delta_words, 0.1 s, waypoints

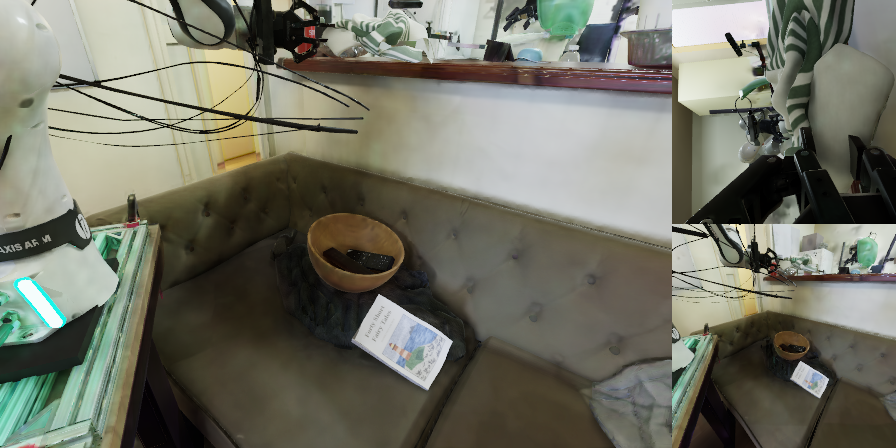R -16 -17 907, 96 4 28, -6 100 7, 26. Camera 391, 0 49 87, 100 1 0

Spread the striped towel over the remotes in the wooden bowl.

R left 31 down 41 near 21 tipaway 1 cw 6 tipleft 4 close 26
